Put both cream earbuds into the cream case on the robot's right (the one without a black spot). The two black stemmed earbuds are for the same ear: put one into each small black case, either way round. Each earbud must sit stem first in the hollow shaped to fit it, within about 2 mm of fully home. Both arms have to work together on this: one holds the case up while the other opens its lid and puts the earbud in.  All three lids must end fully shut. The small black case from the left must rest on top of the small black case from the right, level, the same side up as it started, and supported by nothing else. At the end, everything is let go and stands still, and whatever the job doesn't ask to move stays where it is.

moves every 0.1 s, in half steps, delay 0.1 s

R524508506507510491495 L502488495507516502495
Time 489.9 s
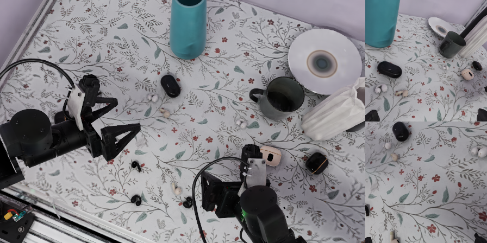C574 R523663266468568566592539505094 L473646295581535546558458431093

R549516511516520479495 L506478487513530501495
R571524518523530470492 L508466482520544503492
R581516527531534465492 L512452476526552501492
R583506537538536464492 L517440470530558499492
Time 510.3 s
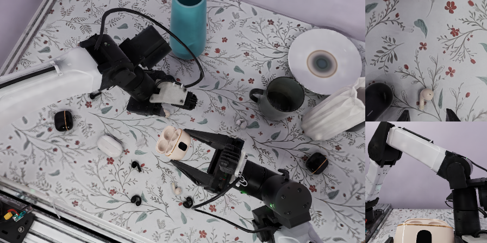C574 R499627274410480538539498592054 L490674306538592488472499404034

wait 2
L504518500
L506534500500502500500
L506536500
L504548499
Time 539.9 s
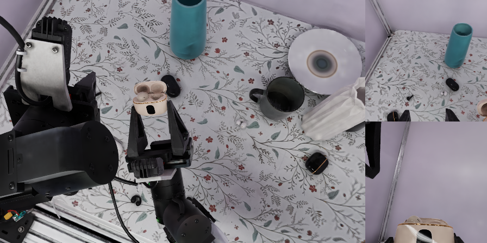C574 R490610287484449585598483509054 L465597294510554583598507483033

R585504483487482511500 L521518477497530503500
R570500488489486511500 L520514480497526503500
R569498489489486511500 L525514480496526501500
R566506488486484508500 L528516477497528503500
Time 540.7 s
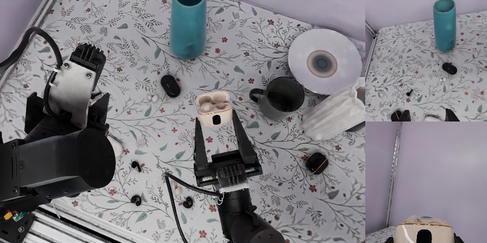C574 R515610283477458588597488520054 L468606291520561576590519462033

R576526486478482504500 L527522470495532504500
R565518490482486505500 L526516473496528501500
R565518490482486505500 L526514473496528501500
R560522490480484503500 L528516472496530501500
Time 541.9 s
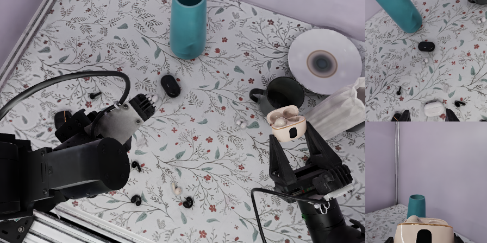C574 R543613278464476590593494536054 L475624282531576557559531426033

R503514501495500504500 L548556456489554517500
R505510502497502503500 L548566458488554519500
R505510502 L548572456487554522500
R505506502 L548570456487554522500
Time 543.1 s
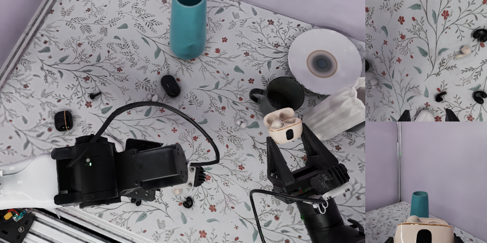C574 R542615278462478590593496538054 L489654269523595521484525405033

L537554450485554523500
L531556446486554525500
L529550446485552523500
L522544451486548520500
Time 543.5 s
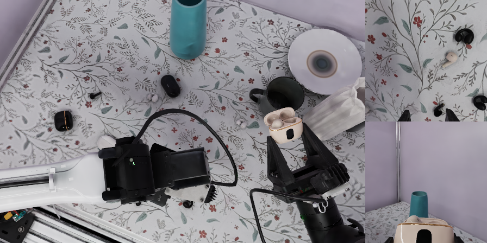C574 R543615278463478590593496537054 L494663266514598511460516410033

L515534456487542518500
L508518465489530511500
L508514465491524510500
L506512466490522508500
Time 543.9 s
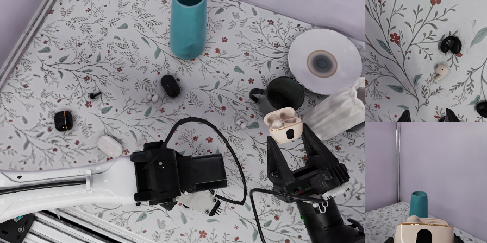C574 R543615278463478590593496537054 L497669263507600506444509418033

L511514466492520507500
L506518466490520508500
L505518468491518510500
L507514467490518508500
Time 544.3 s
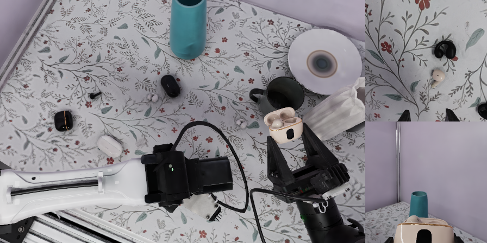C574 R543615278463478590593496537054 L498672261504600504437506422033

L508512469492516507500
L501508470491512505500
L500504472493510505500
L499500475493506503500
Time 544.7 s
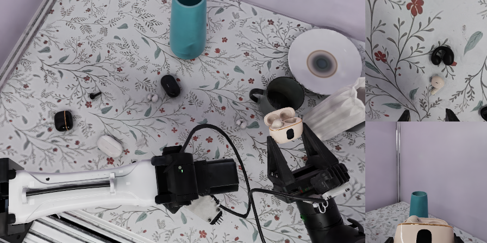C574 R543615278463478590593496537054 L499674260500600503433503426033

L501498474494506500500
L499500475494504500500
L500500477494504500500
L500500478494504502500
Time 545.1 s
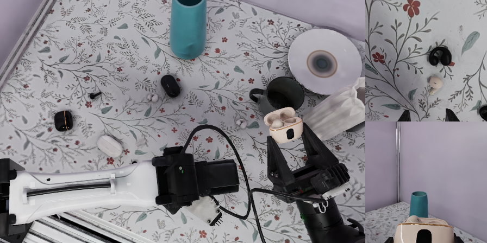C574 R543615278463478590593496537054 L499674259500600502432502426033

L499500485
L500500494
hold
hold
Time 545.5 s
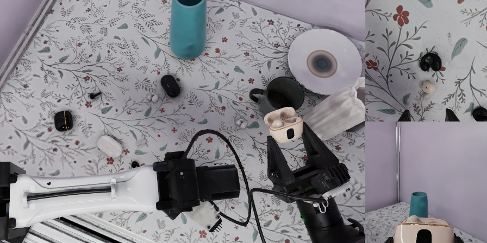C574 R543615278463477590593496537054 L499674257500600500431500428033

hold
hold
hold
hold
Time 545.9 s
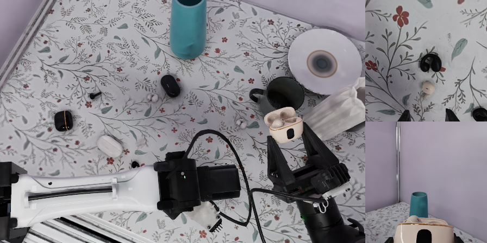C574 R543615278463477590593496537054 L499674257500600500431500428033

L498520501500504500500
L496536501500506500500
L496540501500508500500
L496546500500508500500
L500540500501508497500
L500540500501508497500
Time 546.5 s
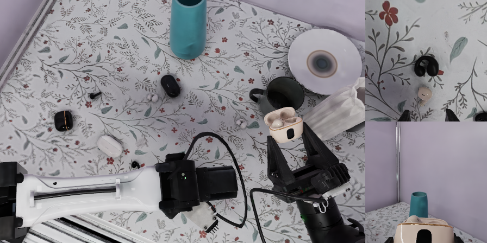C574 R543615278463477590593496537054 L498678257498600500429498430033

L503536501501506497500
L503530501501506497500
L503530501
L498532501
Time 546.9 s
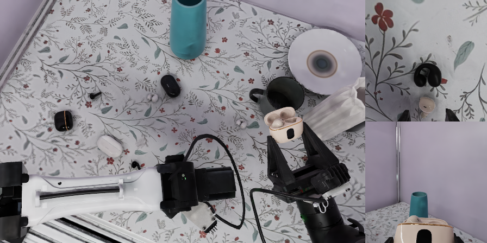C574 R543615278463477590593496537054 L499682257499600500427499432033

L497532499
L497532499
L497526499
L497522499
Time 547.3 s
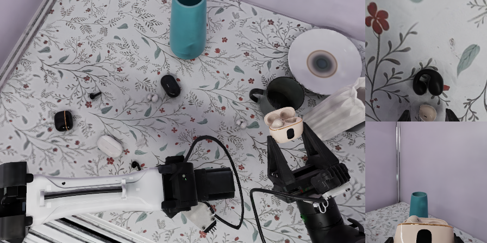C574 R543615278463477590593496537054 L499684257499600500426499433033

L497516499
L496516500
L496516500
L496516500
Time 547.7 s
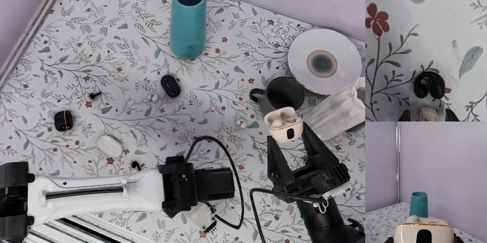C574 R543615278463477590593496537054 L499685257500600500426500433033

L496512500
L497508499
hold
hold
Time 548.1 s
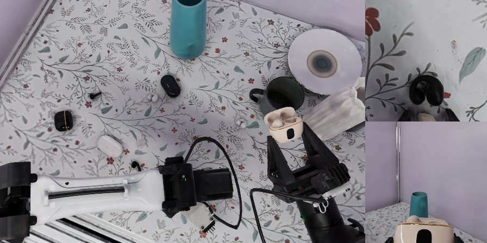C574 R543615278463477590593496537054 L498687257499600500426499433033

hold
L500500500
L502502499
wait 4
L504500499500500500495
L504500500500500500495
L504500500502500499492
L504500500500500500492
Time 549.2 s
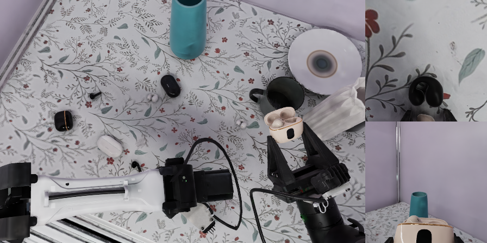C574 R543615278463477590593496537054 L498687257499600500426499433027

L503500501500500500492
L503500503500500500492
L501500502500498500492
L501500502500498500492
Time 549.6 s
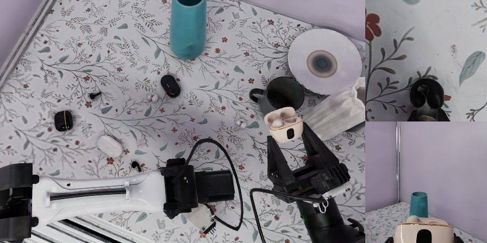C574 R543615278463477590593496537054 L499687256499600500426499433016

L499500503500498500493
L499500503500500500495
L499500503500500500495
L499468503500498500506
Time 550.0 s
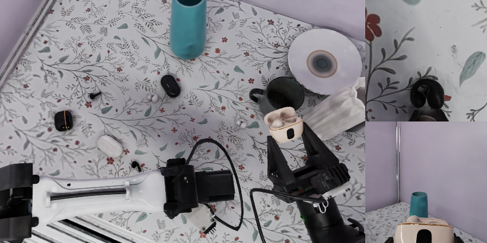C574 R543615278463477590593496537054 L499687256499600500426499433016

L499436503
L493436515499496498500
L485444523499492498500
L472462528501492502500
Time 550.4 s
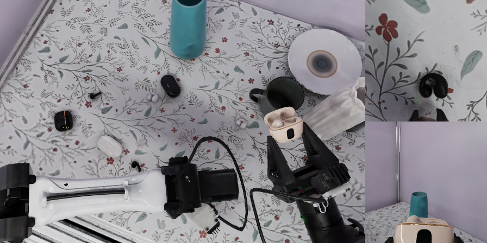C574 R543615278463477590593496537054 L500683257500600500426500433016

L471462530500490500500
L473462530500490500500
L475458524499492498500
L479452523500492496500
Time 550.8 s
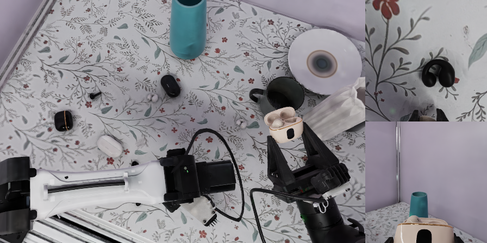C574 R543615278463477590593496537054 L498684260498600500428498431016

L479452523500492496500
L480450520500492494500
L485450516500494494500
L487452511500496494500
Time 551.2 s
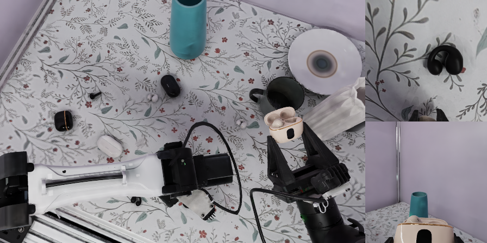C574 R543615278463477590593496537054 L497684263497600500430498429016

L491454505500496494500
L491454504500496494500
L491454504500496494500
L491454504500498494500
L491458505500498494500
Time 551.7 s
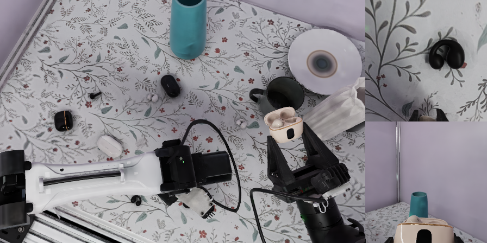C574 R543615278463477590593496537054 L496682263498600500430499428016

L493468505
L494486500
L495502498
L496510495
